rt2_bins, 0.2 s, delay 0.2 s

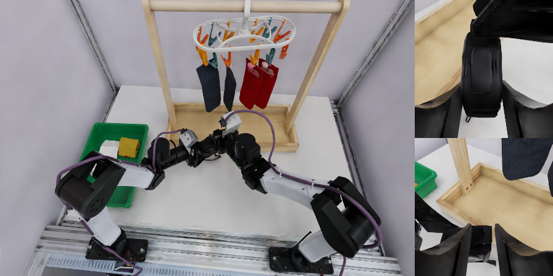R 372 -7 203, 81 56 -14, 57 -82 -2, 29. L 350 31 131, 56 -82 -13, -83 -56 1, 44. Camera -107 -13 889, 56 4 -83, 6 -100 -1

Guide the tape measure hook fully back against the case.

0 128 128 128 128 128 128 168 128 128 128 128 128 128 255
